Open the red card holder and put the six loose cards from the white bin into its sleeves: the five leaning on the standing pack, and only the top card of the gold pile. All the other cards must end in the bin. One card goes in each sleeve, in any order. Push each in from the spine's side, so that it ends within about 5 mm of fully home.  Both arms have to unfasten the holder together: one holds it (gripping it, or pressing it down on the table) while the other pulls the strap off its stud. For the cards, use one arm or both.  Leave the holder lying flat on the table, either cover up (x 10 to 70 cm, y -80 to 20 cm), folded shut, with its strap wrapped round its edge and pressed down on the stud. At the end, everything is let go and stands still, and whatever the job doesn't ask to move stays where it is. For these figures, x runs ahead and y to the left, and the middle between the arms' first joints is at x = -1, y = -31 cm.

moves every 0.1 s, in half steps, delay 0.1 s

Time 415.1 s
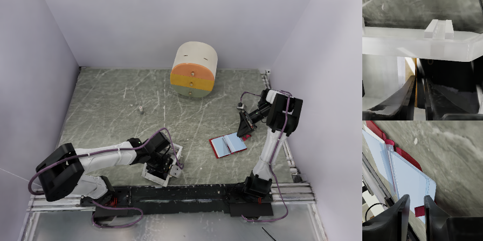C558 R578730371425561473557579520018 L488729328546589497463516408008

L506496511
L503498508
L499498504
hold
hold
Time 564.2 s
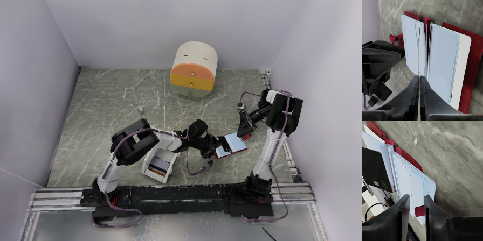C558 R578730371425561473557580520018 L557723354588547491452586483000

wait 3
L496504499
L492508499
L492508499
L496512499
L500512502
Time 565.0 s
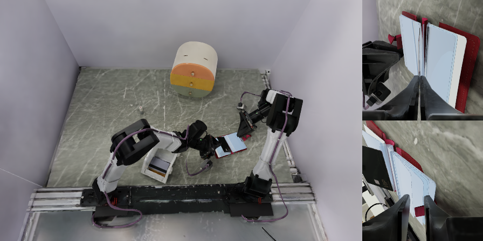C558 R578730371425561473557580520018 L556724354588547490452586483000

L502510502
L500512502
L500514500
L498516500
L498516500
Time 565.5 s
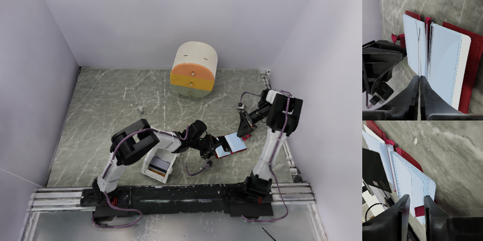C558 R578730371425561473557580520018 L556723354589545491454587484000

L498516500
L498516500
L498516500
L498516500
L498516500
L498516500
L498514500
L498508500
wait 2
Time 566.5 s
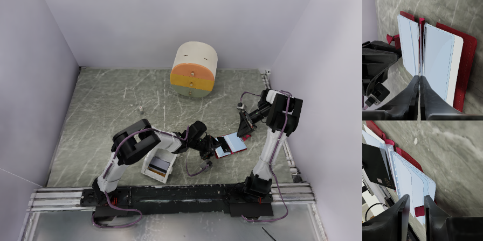C558 R578730371425561473557580520018 L556725354588546491453587483000

hold
L500502502
L500504502
L500504502
hold
hold
hold
hold
L500504498
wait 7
L504504501500500498500
L508504501501500494500
L512504504503500492500
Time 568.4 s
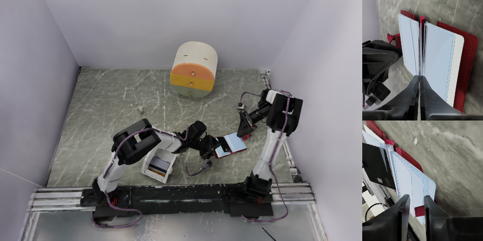C558 R578730371425561473557580520018 L556725354589545491454587484000

L514502504503498490500
L514502504501498492500
L516502504501498492500
L516502504501498492500
L518500505501498492500
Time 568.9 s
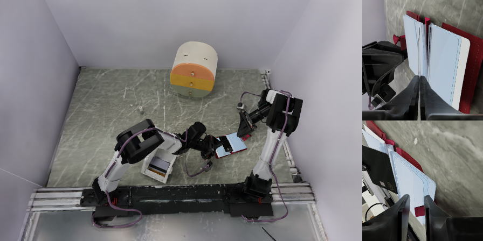C558 R578730371425561473557580520018 L559726355591540492459590487000

L514500502
L510500501
L508498501
L508498503
L508498501
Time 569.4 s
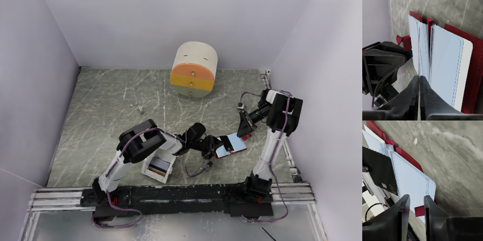C558 R578730371425561473557580520018 L560726356592538492462592488000

L506498503
L506498503
L503498505
L503498505
hold
hold
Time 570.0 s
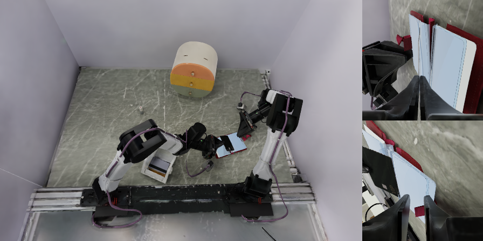C558 R578730371425561473557580520018 L560726356592537492462591487000

hold
hold
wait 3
L506500503
L514500504
L519500507
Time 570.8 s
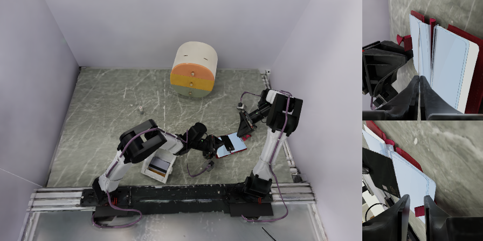C558 R578730371425561473557580520018 L561726356592538493461591486000

L521500509500500498500
L519500509
L519500507
L516500504
L516500504503502496500
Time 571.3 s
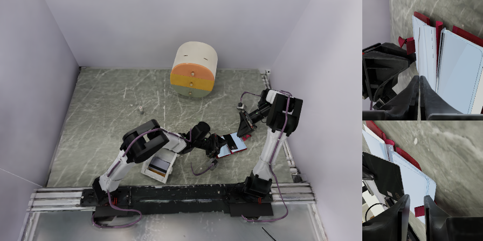C558 R578730371425561473557580520018 L565726358592538493462591486000

L516498504
L514500504
L510498501
L506498501
L504498499
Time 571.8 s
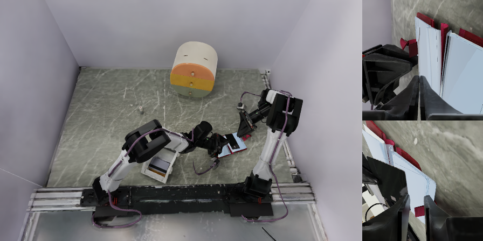C558 R578730371425561473557580520018 L567726358593537493462592486000

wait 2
L508498501
L516498504
L516494504502502498514
L512492504502502500509
L506486501502502500514
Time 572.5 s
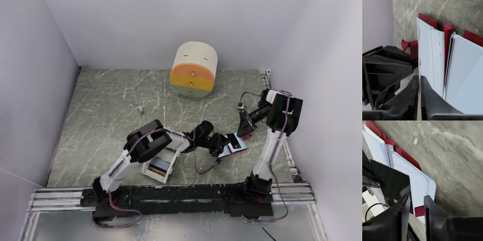C558 R578730371425561473557580520018 L568727359592538493462591486010

L506478501502502500505
L508470501502502498513
L510466501505504497509
L510466501502504502506
L510468501501504508500
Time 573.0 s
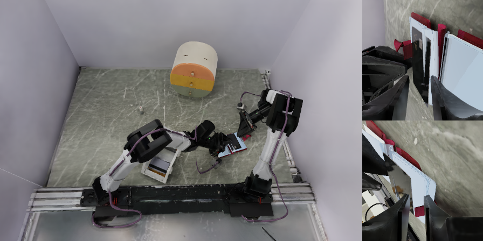C558 R578730371425561473557580520018 L568728360591541492458590484023

L512470502498504514500
L510472499498504516500
L508474499497504518500
L507476497499504520500
L507480497499504520500
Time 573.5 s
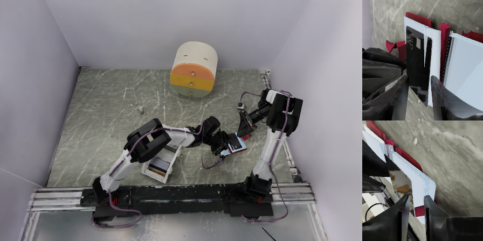C558 R578730371425561473557580520018 L570728360585552489447582478023

L507484497499504522500
L503494494497506524500
L501502494495506523500
L499508492494506525500
L497508490494506525500
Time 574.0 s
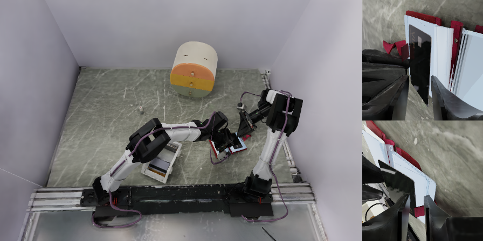C558 R578730371425561473557580520018 L571726361578562488437574475023

L498508488492506527500
L496508487492506527500
L496504487495506520500
L494502487498506512500
L492500485499508504500
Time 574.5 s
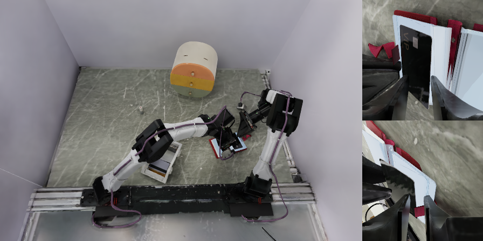C558 R578730371425561473557580520018 L571728362567572485427562471023

L496498487500508502500
L496498487500506502500
L496498487500506502500
L498498488
L497498490
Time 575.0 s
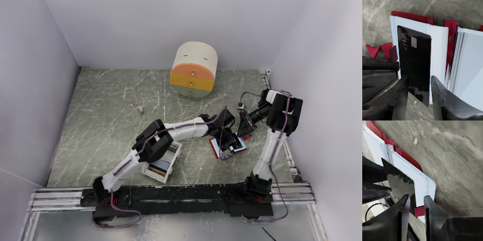C558 R578730371425561473557580520018 L571728361567573484426562473023

L497498490
L497498490
L497498492
L497498492
L499498492
L499498492
L499498492
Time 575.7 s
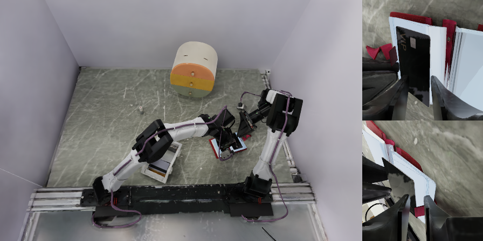C558 R578730371425561473557580520018 L570728361566573484426562474023

L499498494
L502496498
L507488509503498492500
L508486517503498492500
L510486518503498490500
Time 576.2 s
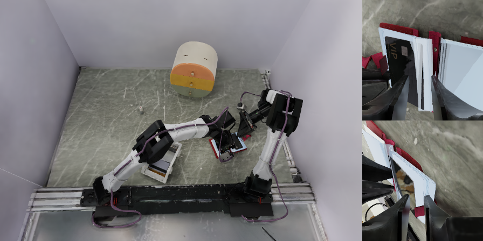C558 R578730371425561473557580520018 L569730358563575480423558473023

L512482514505498491500
L510484512505498493500
L506488511503498494500
L501492508
L501492506
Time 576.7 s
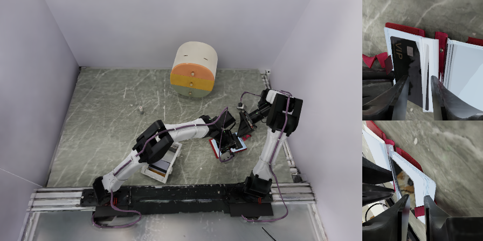C558 R578730371425561473557580520018 L570729358565573481425560474023

L492484503
L480474499
L467448493
L461420492502500500500
L472422496
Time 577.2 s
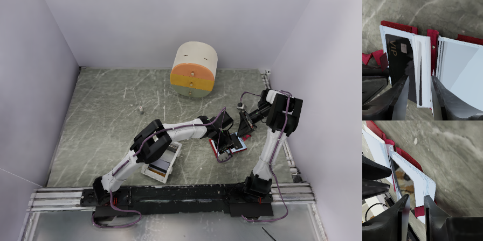C558 R578730371425561473557580520018 L568727358566573482425560473023

R500494500 L459430490499502506500
R500490498 L440448481496502514500
R502484498 L423458473493502521500
R502484498 L433470476493502519500
R498478498 L433464474493502517505
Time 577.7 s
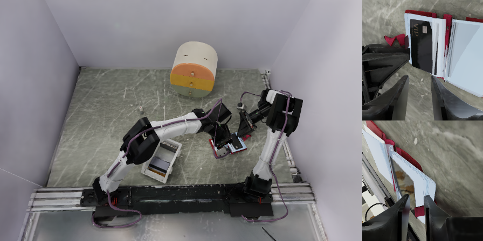C558 R578730371425561473557580520018 L561710356566573483426561473023

R498474498 L429464474493502519505
R496468497 L417462470493504523500
R496468497 L433472476493504519500
R491468495502500500505 L425472475493500521500
R487466492502500500505 L419474472491498523500
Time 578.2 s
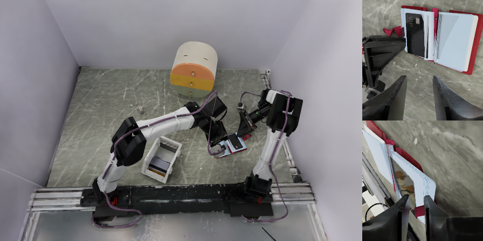C558 R578730371425561473557579520019 L552701353563576481423557471027

R485468492502500500505 L419480470489498523500
R487470492 L408488469482486528505
R489470492 L397502469477476533505
R489470492 L388520466470468538506
R489470492 L382526467468462542500
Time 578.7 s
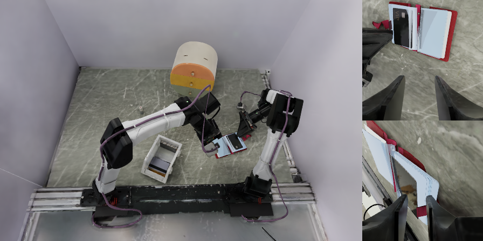C558 R578729371426562474558579522023 L541695349558579480421549464032

R489470492 L379528468466458542505
R489472492 L379526468466456542500
R491472493493502503500 L379524468466456542505
R493474493493504503500 L382522467468456542500
R495478491492504503500 L382522467468458542505
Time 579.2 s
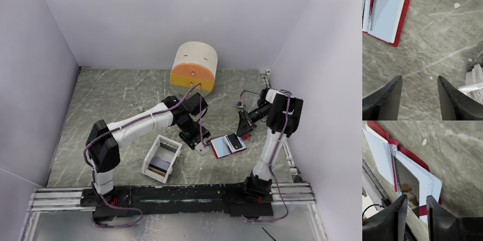C558 R577728371427563474558578524023 L521696344550584477427526436039

R495482493492504503500 L380522465465458544500
R497488495493504503500 L378522464465458544505
R498492500 L378522462465458544500
R498496502 L377522458465458544505
R499498504 L379518456465460544500
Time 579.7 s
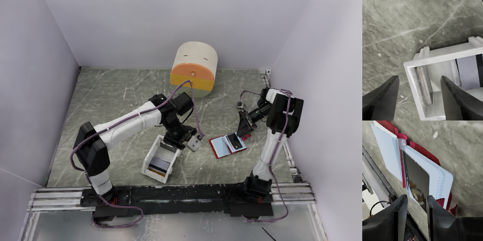C558 R577726370426562473558579520023 L505697340542587474441504419044

R499500506 L391532460468464542500
R499502506 L402546464470470538500
R499502504 L426544469475480531500
R501502504 L449548476482488524500
R501502504 L468546485490496517500
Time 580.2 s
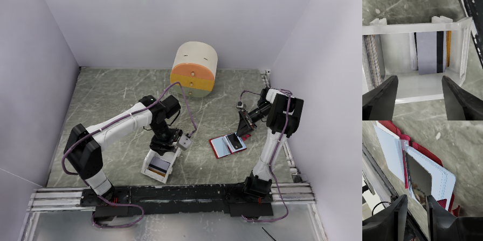C558 R576726370425561473557579520023 L491702336535588469459484410047

R501502504 L477548489494498515500
R502502502 L483544493496500512500
L486538498499500510500
L486536498497500510500
L484532496496500512500
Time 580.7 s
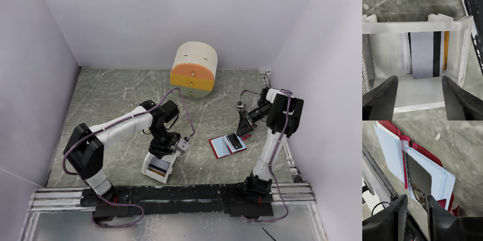C558 R576726370425561473558579520023 L489709335534588467461482410047

L484532496496500512500
L482532495496500512500
L483534493494500513500
L483528493494502513500
L483522493494502513500
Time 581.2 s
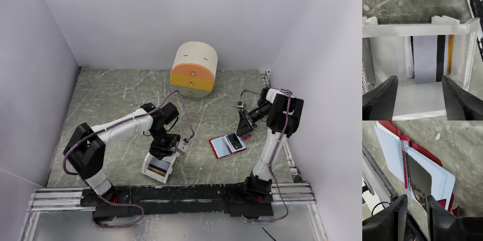C558 R576725370425561473558579520023 L490712335535588468461483409047

L481522493494502513500
L479522491494502513500
L479522491494502515500
L479520491494502515500
L481516491492502513500
